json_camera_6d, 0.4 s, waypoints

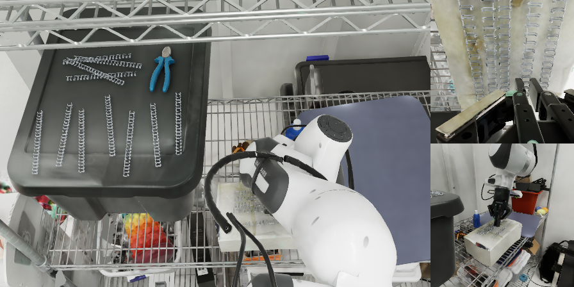R 131 154 1102, -24 53 81, 1 84 -55, 12. Camera 1150, -6 -54 -84
{"arm": {"position": [0.131, 0.154, 1.102], "rotation": [0.969, 0.125, 0.211, 0.011, 0.835, -0.549], "gripper": 0.012}}

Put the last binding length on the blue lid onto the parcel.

{"arm": {"position": [0.133, 0.151, 1.106], "rotation": [0.971, 0.112, 0.209, 0.019, 0.841, -0.541], "gripper": 0.000}}
